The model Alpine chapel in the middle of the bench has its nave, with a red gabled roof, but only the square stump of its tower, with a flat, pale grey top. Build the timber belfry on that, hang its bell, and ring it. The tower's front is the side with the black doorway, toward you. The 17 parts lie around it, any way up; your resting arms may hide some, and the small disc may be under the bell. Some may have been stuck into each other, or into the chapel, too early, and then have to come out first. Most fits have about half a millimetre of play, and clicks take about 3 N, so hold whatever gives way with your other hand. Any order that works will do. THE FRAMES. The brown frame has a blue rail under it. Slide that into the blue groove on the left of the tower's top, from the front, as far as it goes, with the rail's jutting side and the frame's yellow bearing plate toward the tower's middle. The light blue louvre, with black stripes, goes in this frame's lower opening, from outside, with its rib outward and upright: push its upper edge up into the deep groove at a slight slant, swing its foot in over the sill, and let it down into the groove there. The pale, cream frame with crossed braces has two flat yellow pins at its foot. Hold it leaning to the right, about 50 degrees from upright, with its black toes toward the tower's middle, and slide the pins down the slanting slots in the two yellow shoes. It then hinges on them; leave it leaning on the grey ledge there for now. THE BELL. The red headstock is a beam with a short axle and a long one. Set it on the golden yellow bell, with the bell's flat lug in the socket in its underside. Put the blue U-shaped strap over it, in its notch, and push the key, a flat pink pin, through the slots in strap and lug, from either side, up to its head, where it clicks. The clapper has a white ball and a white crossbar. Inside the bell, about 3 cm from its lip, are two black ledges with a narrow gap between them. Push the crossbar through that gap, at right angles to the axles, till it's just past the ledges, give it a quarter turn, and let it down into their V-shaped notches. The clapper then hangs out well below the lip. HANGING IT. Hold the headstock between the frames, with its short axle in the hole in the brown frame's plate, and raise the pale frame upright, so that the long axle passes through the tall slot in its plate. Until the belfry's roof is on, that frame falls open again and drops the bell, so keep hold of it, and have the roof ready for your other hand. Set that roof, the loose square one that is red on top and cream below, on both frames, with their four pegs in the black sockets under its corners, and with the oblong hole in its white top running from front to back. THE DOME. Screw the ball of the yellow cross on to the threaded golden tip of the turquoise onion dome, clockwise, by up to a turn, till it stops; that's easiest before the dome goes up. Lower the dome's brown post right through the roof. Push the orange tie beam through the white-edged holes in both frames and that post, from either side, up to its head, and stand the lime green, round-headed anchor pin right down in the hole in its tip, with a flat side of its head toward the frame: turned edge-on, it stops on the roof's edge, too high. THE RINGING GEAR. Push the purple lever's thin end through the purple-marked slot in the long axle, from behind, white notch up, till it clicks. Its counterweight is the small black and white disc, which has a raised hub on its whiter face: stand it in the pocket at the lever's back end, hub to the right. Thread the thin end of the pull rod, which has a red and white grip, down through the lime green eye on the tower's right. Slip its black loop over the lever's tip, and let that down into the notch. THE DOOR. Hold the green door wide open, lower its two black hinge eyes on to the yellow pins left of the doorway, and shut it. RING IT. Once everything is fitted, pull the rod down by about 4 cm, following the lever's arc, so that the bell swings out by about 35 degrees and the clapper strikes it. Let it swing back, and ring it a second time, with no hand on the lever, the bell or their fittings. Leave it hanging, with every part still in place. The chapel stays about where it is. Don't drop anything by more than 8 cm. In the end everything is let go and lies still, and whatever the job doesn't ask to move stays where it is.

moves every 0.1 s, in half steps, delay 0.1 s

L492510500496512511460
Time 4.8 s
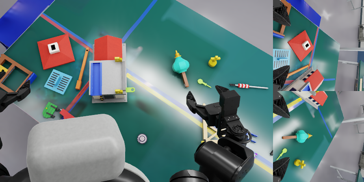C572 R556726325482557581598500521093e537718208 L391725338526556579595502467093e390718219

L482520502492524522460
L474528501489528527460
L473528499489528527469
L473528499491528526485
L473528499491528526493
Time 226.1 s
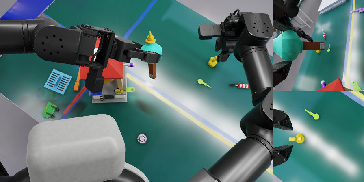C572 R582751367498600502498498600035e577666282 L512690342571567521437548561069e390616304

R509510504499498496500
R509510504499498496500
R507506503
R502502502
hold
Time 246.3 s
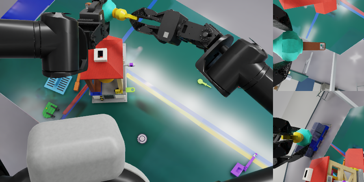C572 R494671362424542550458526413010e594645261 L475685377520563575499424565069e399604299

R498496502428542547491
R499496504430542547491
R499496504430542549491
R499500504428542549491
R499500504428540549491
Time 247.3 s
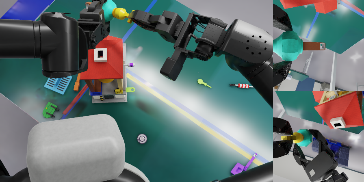C572 R493670362425543551465410525010e593649262 L475684378520563575499423564069e399604299

R500504502428544549491
R500504502428544547491 L502504498
R500504502428542547491 L502504498
R500502502428542547491
R500502502430542547491
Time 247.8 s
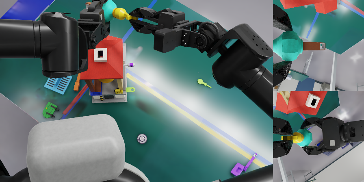C572 R493670362425544550517440578010e594650262 L475684377520563575499424565069e399604299

R500500502430542547491
R501500504430542547491
R501500504428542547491
R499498504428542549491
R499498504428542549491
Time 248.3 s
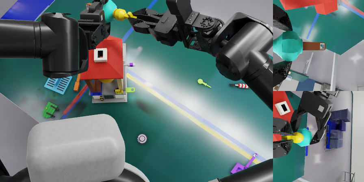C572 R493671362426544550561514578010e592650265 L476685377520563575499424565069e399605299

R499500504428542549491
R499500504428542549491
R498502502428542549491
R498504502426540550491
R498504500426540550491e504526489
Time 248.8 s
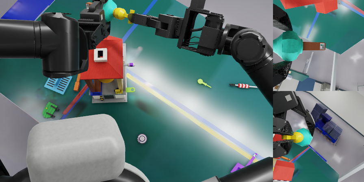C572 R493671363425544549556582513010e592653265 L476684378520563575499423564069e400604299

R498504500458524527491e502520491
R500504498489506506491
hold
hold
hold
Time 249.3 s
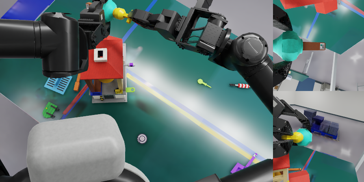C572 R493671363425544549550587500010e592655265 L476684377520563575499424564069e400604299

hold
R500500500500500500540
R500500500500500500540
R500500500500500500538
R500500500500500500520
R500500500500500500508
hold
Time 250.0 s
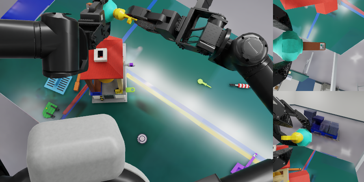C572 R493671363425544549550587500052e592655265 L476684377520563575499424565069e400604299

hold
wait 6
R500500500531484480500
R500500500559466460500
R499492504570460453500
R501488506570460451500
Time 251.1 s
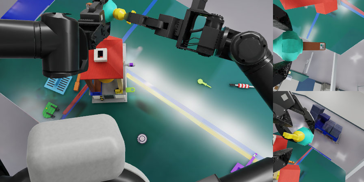C572 R493672363426545550566561544052e591654266 L476684377520563575499424565069e400604299

R498490502570460451500
R494488499572458453500
R493494493570458451500
R496496493570460451500
R494496493570458451500
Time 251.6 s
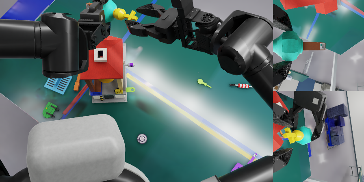C572 R493670364427545552553488584052e592652265 L476684377520563575499424565069e400604299

R494504491569458449500
R496506491569458449500
R496508491567458450500
R499512494565460450500
R501512496565462450500
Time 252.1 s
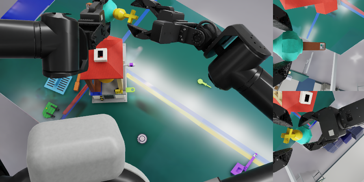C572 R492669363427543553507427568052e594652262 L476684377520563575499424565069e400604299

R506512499567462450500
R506510499567460450500
R507508503567462450500
R505502505568462452500
R501500504540478474500
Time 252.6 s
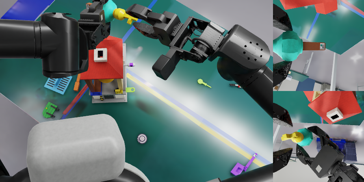C572 R492671362427542554453412505052e594652262 L476684377520563575499424565069e400604299

R503498505511496494500
hold
hold
hold
R500502498500500498460
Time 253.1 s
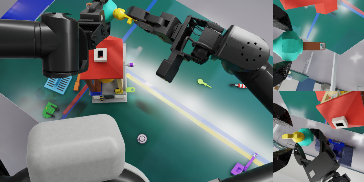C572 R492671363427542555451413501049e593651262 L476684377520563575499424565069e400604299

R500502500500500498460
R500500500500500500460
R500500500500500500474
R500500500500500500487
R500498500500500500491
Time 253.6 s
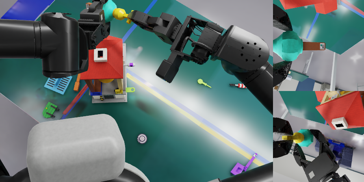C572 R492671363428542555450413501010e594651262 L476684377520563575499424565069e400604299

R500498500500500500491
R500498500500500500491
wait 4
R500500500468518523491
R498500500438536545491
R498502498429540551491
R497502496429540551491
R497500496427542551491
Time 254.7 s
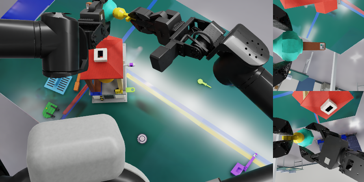C572 R492671363428544554490417554010e594652261 L476684378520563575499423564069e400604299

R497500496426542550491
R498498498428542549491
R500500500500500500491
R500500500500500500489 L500496502
R502508498484508509490
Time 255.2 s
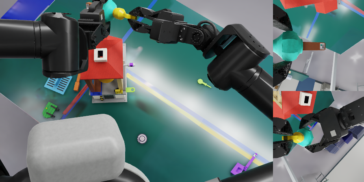C572 R492671363428545552523444580011e593651262 L476685377520564575499424565069e399604299

R502502502491506506490
R502500502500502500490 L501496504
L500496502
hold
hold
